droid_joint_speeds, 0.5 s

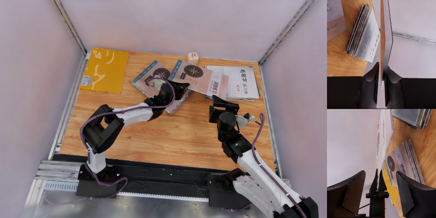R joints 28 55 31 1 32 99, 327 -202 212, 93 -11 -34, -35 -4 -94, 61. L joints -42 112 69 26 -14 -96, 431 -76 176, 84 -44 -30, 29 -10 95, 5. Camera -42 17 921, 41 1 -91, 7 -100 2

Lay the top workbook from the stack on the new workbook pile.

[-0.41, 0.15, 0.13, -0.21, -0.46, -0.12, 0.16, 0.35, -0.07, -0.22, 0.13, 0.50, 0.12, 1.00]
